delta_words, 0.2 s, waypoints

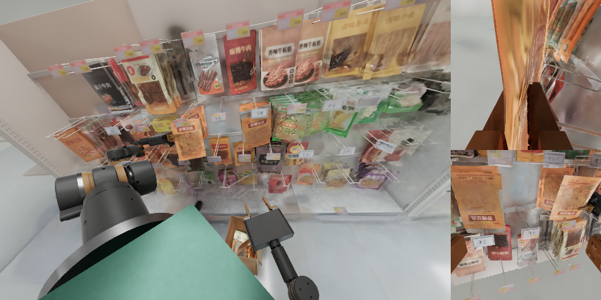R 32 557 340, -26 -5 96, -97 1 -26, 72. L -337 434 726, 99 -10 -9, 12 37 92, 4. Base. Head 49 43. Camera 1356, -10 62 78, 99 16 0

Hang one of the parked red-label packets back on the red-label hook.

L right 1 up 6 near 8 tipaway 0 close 3 B500500500 E499500
